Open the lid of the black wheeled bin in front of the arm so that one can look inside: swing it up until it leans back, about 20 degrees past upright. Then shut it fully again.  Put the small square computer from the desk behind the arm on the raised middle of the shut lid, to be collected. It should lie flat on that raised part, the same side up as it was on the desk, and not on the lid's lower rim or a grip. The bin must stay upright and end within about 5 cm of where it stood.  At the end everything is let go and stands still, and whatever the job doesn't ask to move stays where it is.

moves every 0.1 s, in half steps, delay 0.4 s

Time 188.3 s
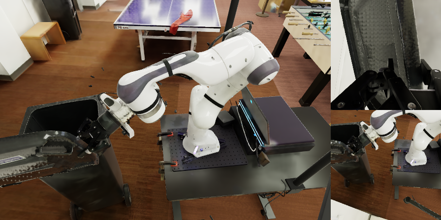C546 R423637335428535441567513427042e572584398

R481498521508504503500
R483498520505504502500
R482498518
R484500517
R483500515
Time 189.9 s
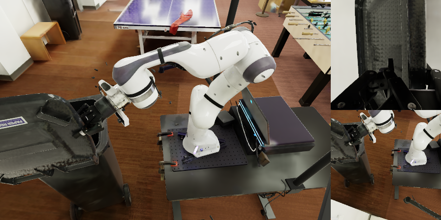C546 R415633351423530443561504420042e571583400

R500496572467510492500
R499496572465508493500
R501498564468506494500
R499502568467508492500
R498506566468510489500
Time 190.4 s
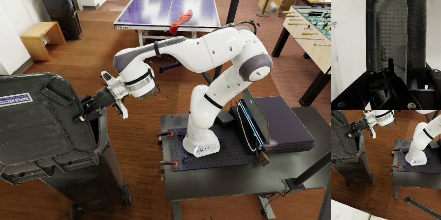C546 R410632367419524446552487416042e570583401

R497508555470508489500
R492512556470506489505
R491516558467506488505
R491514554470504489500
R489518557470504489500
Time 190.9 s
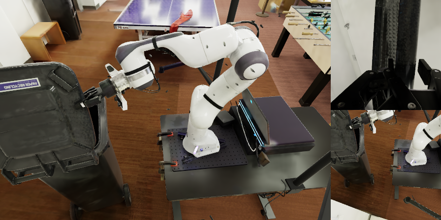C546 R407632384415520451542470414042e569582403

R487518558470506489500
R488514551471506488500
R484516553471506488508
R480516553470506486508
R478514549471504488506
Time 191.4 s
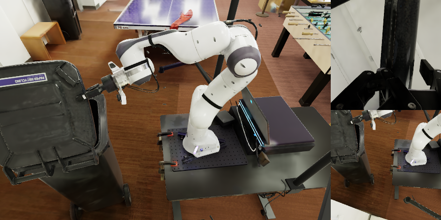C546 R403636401412519457529451418047e564581405

R475520553471504488500
R471522553470506486500
R470520551471506488500
R467524550472506485509
R465526549472508485509
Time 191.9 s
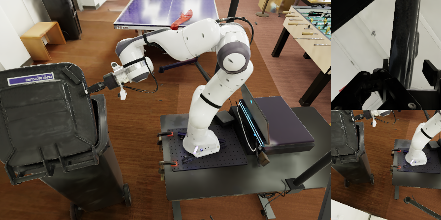C546 R401644415410523462516437424055e557579407

R469518540476506488507
R468524539477506485504
R467526541477506485500
R467518537478506487500
R465528538479506486507
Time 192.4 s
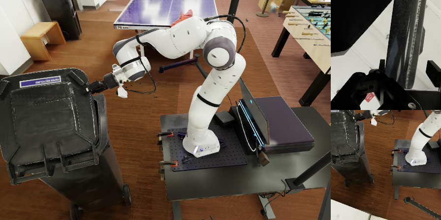C546 R397654426411529466502427432065e548578410

R464534539478506484507
R464530534479506486506
R464538532480506483506
R462542531479508481506
R463538528480506483506
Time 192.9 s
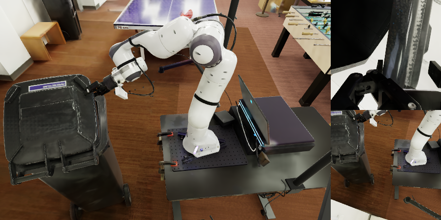C546 R394666436413538468487420442073e536578414

R463548525481506480506
R464552523481506480506
R465548520481506480505
R469534518477504480500
R471518517473504482500
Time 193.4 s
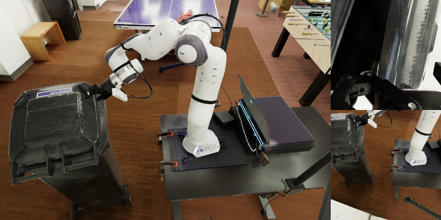C546 R391681442418547467472417451083e525580419

R471502519469504484500
R471494519466502486500
R476492514474502493500
R480494513482500500500
R486494507488500504500
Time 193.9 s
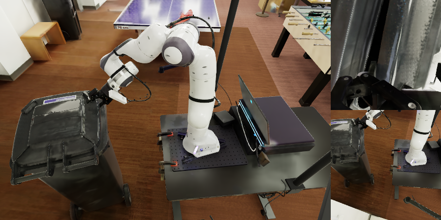C546 R389695445426557464457419461088e514584423

R490492503489500505500
R496486502490498507500
R501480502491498509500
R508480503494498510500
R515482503496498509500
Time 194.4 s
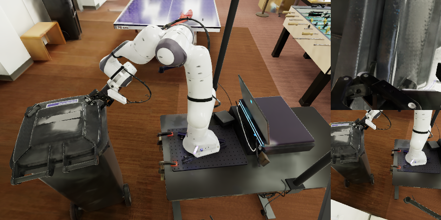C546 R389702448430559460450419470088e509587426

R525482505495500507500
R535482507495500507500
R547474508496500506500
R557468507496500506500
R575442498494498505500
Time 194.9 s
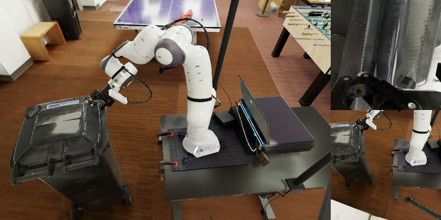C546 R389703449430558459450418471088e508587427

R588416489493496504500
R574422478493494504500
R559438470490496503500
R541462461490496503500
R531482460489496501500
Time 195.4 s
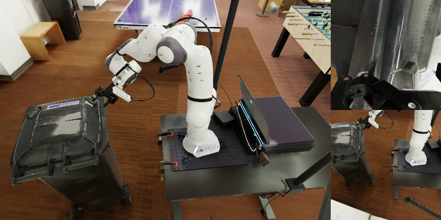C546 R395700455428557461451418471088e512586427

R525490460490494498500
R522490464490494498500
R517488471491496500500
R513486482
R507490492
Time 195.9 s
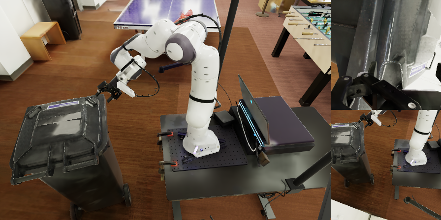C546 R400693457427556462452417470088e520582425

R504494498
hold
R498502505
R497504504
R497504504
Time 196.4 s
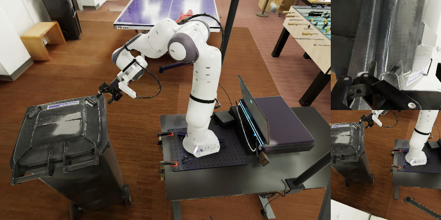C546 R403692452428554457453416473088e522582424

R496504502
R496504502
R496504502
R496504502
R496504502
R496504502
R496504502
R496502502
R496500502
R496500502
R495498503
R496498502
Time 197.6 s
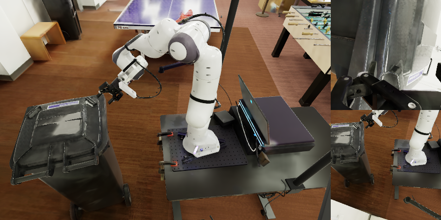C546 R403692452428554457453416473088e523581424

R527468491504504496500
R561436478507510487500
R589406468512516483500
R613382454512520480500
R595402454510516488500
R605404451510518488500
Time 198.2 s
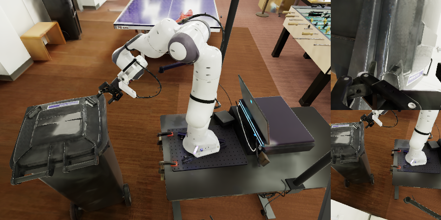C546 R404691452429555457452417472088e525581423

R612412455511520486500
R623410455512522480500
R629398457514524479500
R634392459512526480500
R637392457512528480500
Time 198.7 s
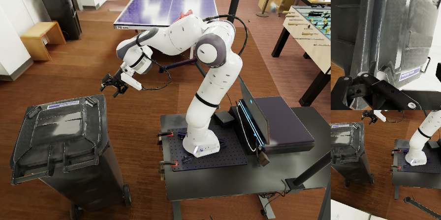C546 R416674447432565465442424472088e547578411

R639398461512528478500
R638402463511530477500
R636406467511532477500
R630404470510532475500
R623402473508534476500
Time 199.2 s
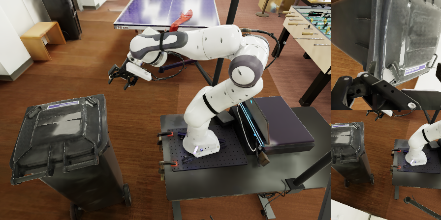C546 R435654440440576476428435474088e573586392

R618398476507534474500
R616398481506536472500
R615398484505538470500
R613400488503540470500
R612400490502540468500
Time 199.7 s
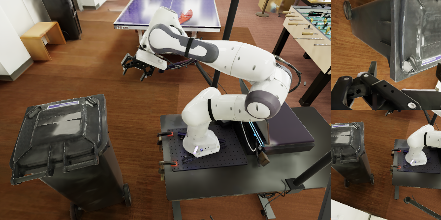C546 R457638435450586488416448483088e586602372

R612400495497542468500
R614400498495542469500
R611400502494544470500
R608400506490544471500
R606402509489544474500
